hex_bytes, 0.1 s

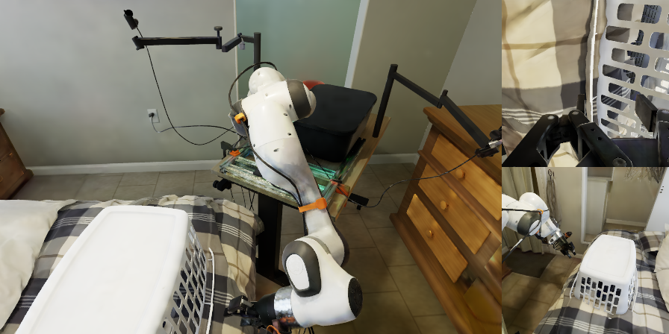R -42 766 391, -71 67 22, -68 -73 3, 54. Camera 900, 0 59 81, 100 0 0

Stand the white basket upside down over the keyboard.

8008097F880080080059B
